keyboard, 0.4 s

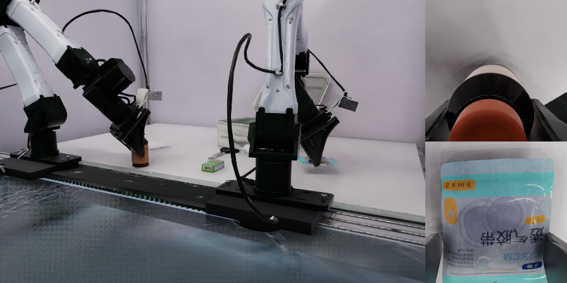R 252 196 827, 56 83 -8, -13 -1 -99, 63. L -191 191 881, 61 71 36, 51 0 -86, 44. Camera 237, 0 19 98, 100 0 0

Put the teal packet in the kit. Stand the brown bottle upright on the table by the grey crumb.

R> a3 r12 w5 q2 j1 x41 L> r1 s1 z22
